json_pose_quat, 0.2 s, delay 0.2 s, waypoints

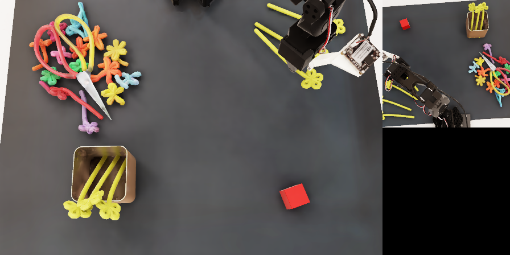R 143 179 52, 10 9 -99, 72 -69 0, 3. Camera 385 14 561, -24 -1 -97, -4 100 0
{"arm": {"position": [0.143, 0.179, 0.052], "rotation": [0.024, -0.918, -0.390, -0.063], "gripper": 0.003}}

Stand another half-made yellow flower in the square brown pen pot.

{"arm": {"position": [0.144, 0.180, 0.056], "gripper": 0.001}}
